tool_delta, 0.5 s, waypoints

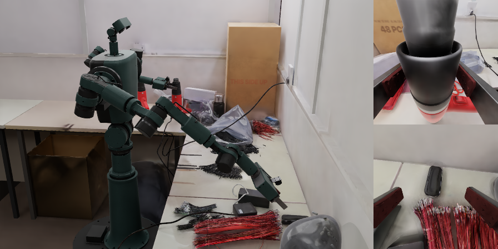R 350 745 1227, 68 73 3, 3 1 -100, 86. L -69 612 2392, 97 18 -15, -16 0 -99, 58. Camera 847, 0 34 94, 100 0 0

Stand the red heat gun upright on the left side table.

R500499500500500500501 L466436455523500496460
